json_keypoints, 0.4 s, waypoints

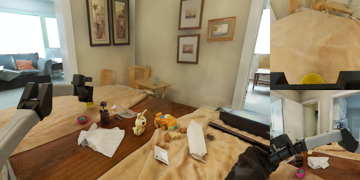R 537 475 59, 68 59 -44, 66 -75 1, 33. Camera 126 -466 437, 63 72 -29, 76 -65 0
{"arm": {"points": [455.6, 403.8, 111.3, 519.4, 494.6, 58.6, 554.3, 455.1, 59.2]}}

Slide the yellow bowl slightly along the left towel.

{"arm": {"points": [456.1, 403.4, 113.3, 518.6, 496.3, 61.6, 556.1, 454.2, 62.1]}}
